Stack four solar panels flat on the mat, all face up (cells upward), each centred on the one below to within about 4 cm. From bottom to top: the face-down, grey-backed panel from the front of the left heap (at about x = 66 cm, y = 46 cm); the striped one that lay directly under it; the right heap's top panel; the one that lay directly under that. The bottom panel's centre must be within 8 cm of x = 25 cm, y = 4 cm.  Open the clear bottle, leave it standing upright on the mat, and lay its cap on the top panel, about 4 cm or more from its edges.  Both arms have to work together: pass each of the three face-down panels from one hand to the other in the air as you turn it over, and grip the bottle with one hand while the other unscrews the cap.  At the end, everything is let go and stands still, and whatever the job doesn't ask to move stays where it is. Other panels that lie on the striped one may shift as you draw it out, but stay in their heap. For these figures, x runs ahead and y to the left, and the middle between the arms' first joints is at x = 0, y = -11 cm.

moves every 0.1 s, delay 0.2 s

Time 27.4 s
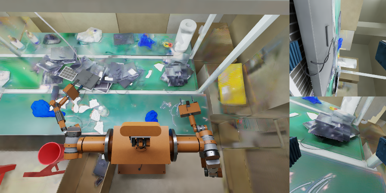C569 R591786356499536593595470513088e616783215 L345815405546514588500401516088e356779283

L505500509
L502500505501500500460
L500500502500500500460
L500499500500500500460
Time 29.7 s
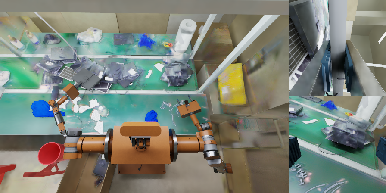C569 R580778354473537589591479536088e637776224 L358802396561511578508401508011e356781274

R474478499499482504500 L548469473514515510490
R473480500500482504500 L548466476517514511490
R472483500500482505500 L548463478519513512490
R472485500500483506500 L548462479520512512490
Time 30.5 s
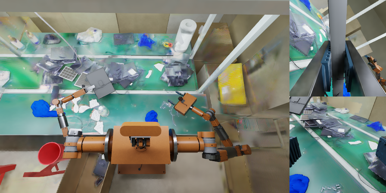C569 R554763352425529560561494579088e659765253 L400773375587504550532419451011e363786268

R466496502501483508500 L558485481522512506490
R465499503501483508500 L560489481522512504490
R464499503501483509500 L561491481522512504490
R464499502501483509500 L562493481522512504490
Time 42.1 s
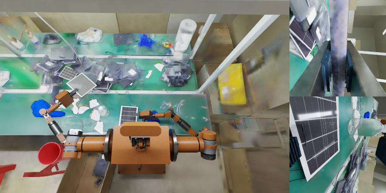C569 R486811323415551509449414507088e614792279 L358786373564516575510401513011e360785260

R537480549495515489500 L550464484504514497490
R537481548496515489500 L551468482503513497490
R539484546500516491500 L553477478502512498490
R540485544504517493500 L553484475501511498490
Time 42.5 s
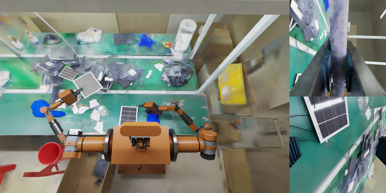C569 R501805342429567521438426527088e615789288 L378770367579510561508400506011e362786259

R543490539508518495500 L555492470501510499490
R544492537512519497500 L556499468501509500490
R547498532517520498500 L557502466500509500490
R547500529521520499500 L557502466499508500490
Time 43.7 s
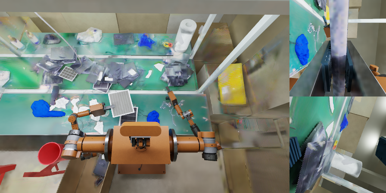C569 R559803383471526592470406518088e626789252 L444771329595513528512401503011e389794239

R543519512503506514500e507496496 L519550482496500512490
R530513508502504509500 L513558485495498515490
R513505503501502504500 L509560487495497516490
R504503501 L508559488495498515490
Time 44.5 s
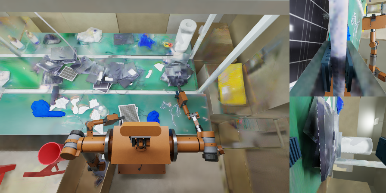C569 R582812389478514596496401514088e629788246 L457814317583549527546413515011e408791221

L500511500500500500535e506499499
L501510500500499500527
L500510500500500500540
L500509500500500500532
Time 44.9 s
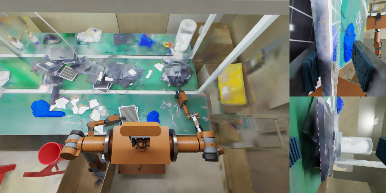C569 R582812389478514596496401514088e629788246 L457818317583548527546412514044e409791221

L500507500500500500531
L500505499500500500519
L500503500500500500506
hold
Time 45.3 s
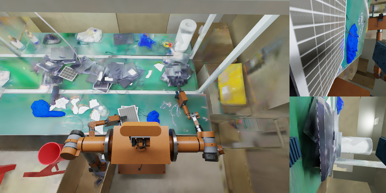C569 R582812389478514596496401514088e629788246 L457821317584548527546412514088e410791220

hold
hold
R501501504500502500500 L496500498
R502502509500504500500 L492500497
R503503517500507501500 L485500495
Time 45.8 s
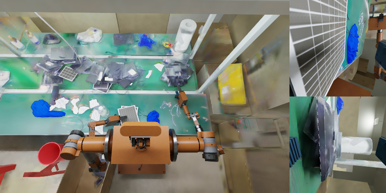C569 R581812390478514597497401514088e627789247 L457821317584548527545412514088e409791220

R505504524500510501500 L478499493
R503503525501508501500 L480492494501500496500
R500502523501505501500 L485485495502500491500
R498503521 L490477497504500487500
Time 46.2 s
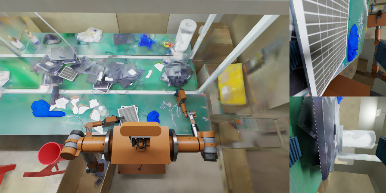C569 R583814397488514598499401514088e616793249 L451820315585546528544411514088e404790218

R498502521 L494471498505500485500
R499502520 L496478499504500488500
R498501519 L497486500503500492500
R499501514 L499493500501500496500
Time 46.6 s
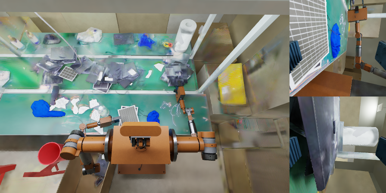C569 R584816407492514599500401514088e610795257 L447808314592525530524403507088e399789216

R499501510
R499501505500500500460
R499499502500500500460
R500499500500500500460
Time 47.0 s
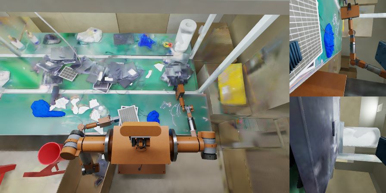C569 R584816411492514599499401514078e609795262 L447806314593521530520402505088e398788216

R500499500500500500460
R500499500500500500460
R500499500500500500460
R500499500500500500470
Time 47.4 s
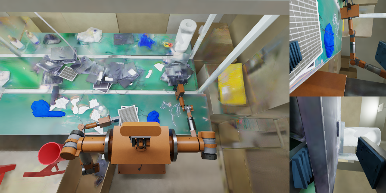C569 R584817411492514599499401514030e609795262 L447806314593521530520402505088e398788216

R500499500500500500483
R500500500500500500490
R500500500500500500490
R500500500500500500490
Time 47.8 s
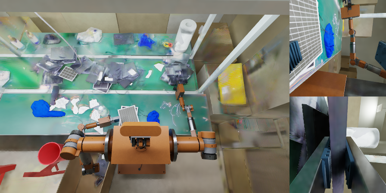C569 R583816411492513599499401513011e609795262 L447806314593521530520402505088e398788216

hold
hold
hold
R500491497 L500494501503500501500
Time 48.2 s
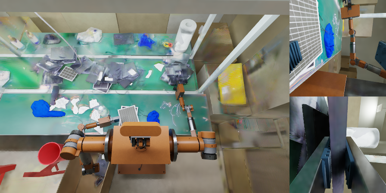C569 R583816411492513599499401513011e610795262 L447806314593521530520402505088e398788216

R500483495 L501488502506501501500
R498470491499499501490 L502474505512502500500
R495460487499499503490 L502463507517503500500
R478457487497494510490 L502458508520504501500
R463461489493490516490 L502455509522504502500
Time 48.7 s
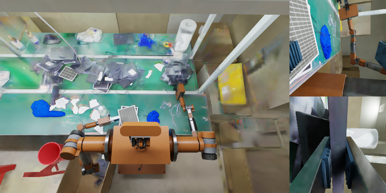C569 R582805407491516598501401516011e614794261 L448797315594517531521403490088e397789218

R453462490491487519490 L502457511523504502500
R446462491491486523490 L502461513522504501500
R444463492490485524490 L502467515522505501500
R445463492490485524490 L501471517522506501500
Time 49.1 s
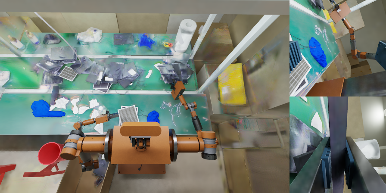C569 R562791402468523592526409532011e624790268 L449779319595509529521412458088e395791225

R449466487489485522490 L501477521522506502500
R452470482487484521490 L501482523523506502500
R457475475486482519490e523479529 L500486525523506501500
R462478470485480518490e524478526 L500490527523507501500
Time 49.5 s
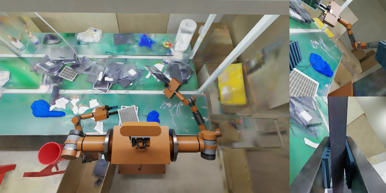C569 R538777395439523576545431557011e631784280 L449768327597502522518432428088e391794240

R469484463484479516490 L500492528523507502500
R473487459483478515490 L500492529523507502500
R474488456482477514490 L500492529523507502500
R474488455483477514490 L500492528522507502500
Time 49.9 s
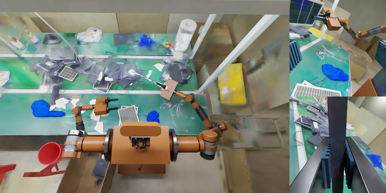C569 R524770378413520546536462585011e637778288 L449765339599499512511462408088e389795259

R473488454483477515490 L500492526521506502500
R473488454482477515490 L499493525520506501500
R480491466486483511490 L500495518514504501500
R486494478491489507490e481509501 L500496512508502501500
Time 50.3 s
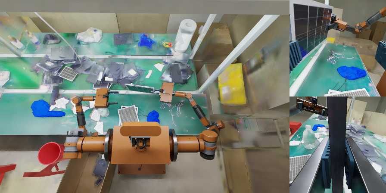C569 R514765361401509514513489599011e633780291 L449763348600499503503489401088e387794274

R493497490496495503490e488506499 L500497506504501500500
R498499499
hold
hold
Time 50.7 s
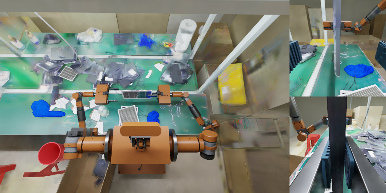C569 R509763353400501499499499600011e626783292 L449762352600500500500500400088e387792282

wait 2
L505500500500500500493
L511500500500500500493
L522500501500501500476
L530500502500501500479
L530499502500500500461
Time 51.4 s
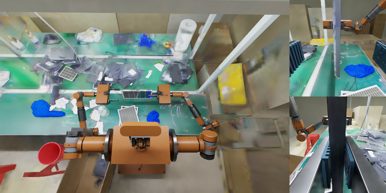C569 R509763353400501499499499600011e627782292 L452762353600500500500500400077e388792282

L527499501500500500470
L517499500500500499467
L509499499500500499480
L504500500500500500468
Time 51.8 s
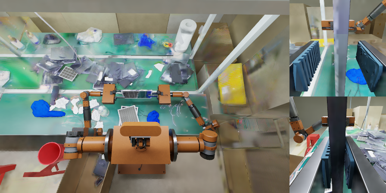C569 R509763353400501499499499600011e627782292 L464762354600500499499500400031e396793283

L501500500500500500475
L500500500500500500485
L500500500500500500490
L500500500500500500490
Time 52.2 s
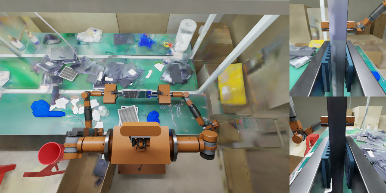C569 R509763354400501500500499600011e627782292 L465762354600500500500501400011e397793283

L500500500500500500490
R501500500500500500534
R502500500500500501534
R512500500500500500536
R522501500500500500524
R536505506502503497529 L495503487492499501490
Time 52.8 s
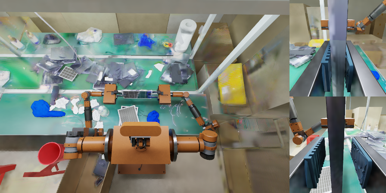C569 R511761353400500499499500600041e629782291 L465763354600500500500500400011e397794281

R545510511504506493518 L491507474485497503490
R536518524509514486509 L485513459478496505490
R523525534513519480500e522489490 L481515449472495505490
R520526533513520479500e518490493 L481517446470494505490
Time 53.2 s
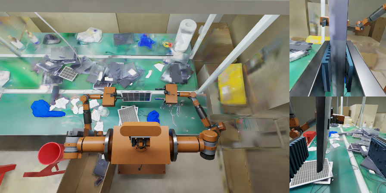C569 R526766360401511512511491599070e637778287 L462764344600504503503480402011e394795271

R519525533513520479500 L481518447470494506490
R519526531513520479500 L483521455470493505490
R518527528513520479500 L485523462471491504490
R518525527512520478500 L488528472472489504490
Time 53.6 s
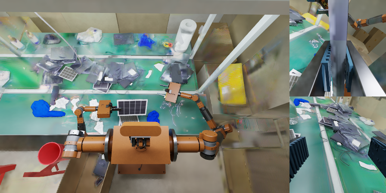C569 R534779374418535545533466588070e643775285 L454772323599515508516440422011e389795247

R518524526511520479500 L491531480472487503490
R517523526511521480500 L494534490473485502490
R516525524511521480500 L497537497474483501490
R517524521512518481500 L499539501474482501490
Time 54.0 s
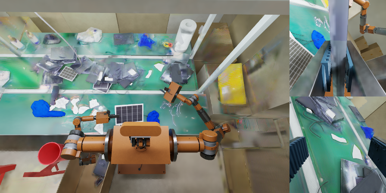C569 R544789388452546575542437566070e637779284 L449785315595525519531415458011e391792228

R521524519511516481500 L499539503474482501490
R529526515511513482500 L499537503477484501490
R535525511513509483500 L500535502480486501490
R545527506513503483510 L500528501488492500490
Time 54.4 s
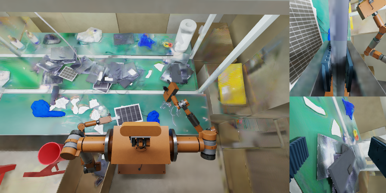C569 R554797397485539591534415541070e624788277 L448802315587537532539408502011e402790218

R551526503512499484510 L501521500496498499490
R560527501512498484510 L500516499499500500516
R561526499513496484506 L499513499500500500516
R548522497509496488505 L499511500500500500537
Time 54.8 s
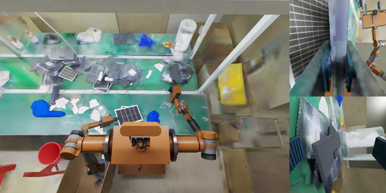C569 R572806400494523597515404524081e625790267 L448811316585540534537408515013e407789216

R532517497505498492500 L499511499499500500526
R516507499502500496500 L498510499500500500540
R504504499 L498510499500500500530
L499508499500500500528
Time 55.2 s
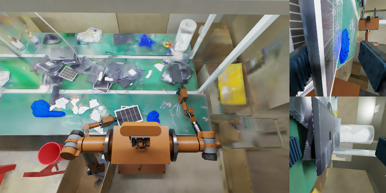C569 R590814399493512599499401512087e627789255 L448815316585540534537408514060e407789216

L500506500500500500515
L500503500
hold
hold
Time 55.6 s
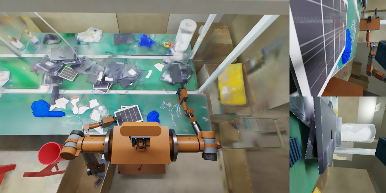C569 R590814399493512599499401512087e627790255 L448818316585540534537408514088e407789216

hold
R497501504500501500500 L495500498
R493502507500503500500 L491500496
R486504514500506500500 L483499493
R481505520500507501500 L476498490
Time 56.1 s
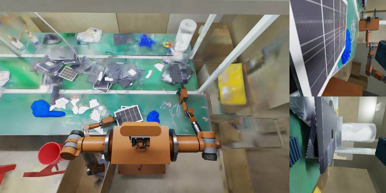C569 R589815400495513599499401513087e623791257 L446817316585539535536408514088e406788215

R481504522501507501500 L480482492503500494500
R484504521501507500500 L487467494505500488500
R489504521500504501500 L492470497504500489500
R495502521 L495477499503500492500
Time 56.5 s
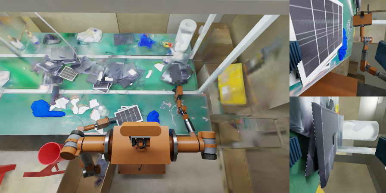C569 R583817407504512599499401512087e611795262 L440811313588532536530405511088e400787213

R500501521 L498488499502500496500
R501502521 L499498500
R500501516
R500500500500500500500
